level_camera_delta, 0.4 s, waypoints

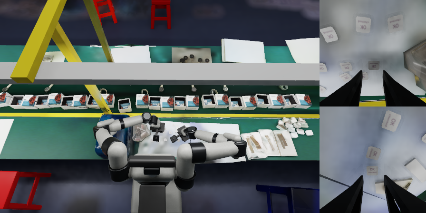R 175 1254 386, 0 100 0, -48 0 88, 33. L -15 1252 436, -1 100 0, -99 -1 11, 33. Camera 1290, 0 89 46, 100 0 0

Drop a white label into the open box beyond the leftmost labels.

R499521497500500500499 L498524498500501500501
